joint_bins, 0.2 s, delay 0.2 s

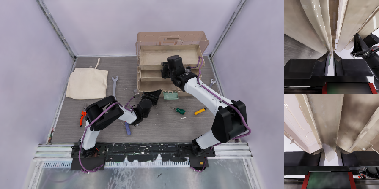R joints 25 90 71 -16 20 104, 442 -126 223, 83 3 -55, -55 -1 -83, 39. L joints -59 121 51 59 -38 -96, 337 -103 107, 93 -35 -14, 13 -5 99, 14. Camera -112 -5 864, 49 1 -87, 0 -100 -1

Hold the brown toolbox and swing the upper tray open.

125 139 135 141 127 123 71 128 129 128 129 128 128 0
